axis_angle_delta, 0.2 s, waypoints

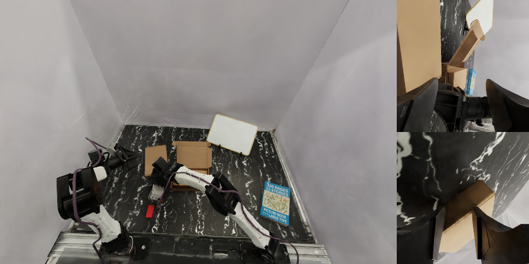R 328 240 31, 8 59 -80, -3 81 59, 41. L 380 328 138, 72 -65 -24, 8 -27 96, 64. Camera -104 6 887, 68 0 -73, 3 -100 3

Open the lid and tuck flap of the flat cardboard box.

right position: -0.4 -0.6 -1.2; rotation: -0.87 0.49 0.00 2.3; gripper: 4.0
left position: -0.5 0.5 -1.4; rotation: -0.76 -0.04 0.65 1.3; gripper: 6.5
